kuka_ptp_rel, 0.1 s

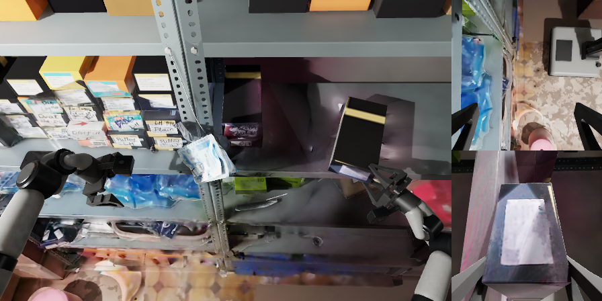R joints -20 57 18 -73 -6 -69 -33, 571 -393 38, 73 68 -2, 2 0 100, 66. L joints -8 129 28 -110 69 9 -89, 467 274 81, 2 -44 -90, -100 -5 0, 89. Torso joints 640. Base. Camera 86 -53 816, 57 7 -82, 7 -100 -4

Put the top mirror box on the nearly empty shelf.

R: PTP_REL {A1 0.23, A2 0.03, A3 0.27, A4 -0.13, A5 -0.05, A6 -0.06, A7 0.14}
R: GRIP(25.0)
L: GRIP(89.1)
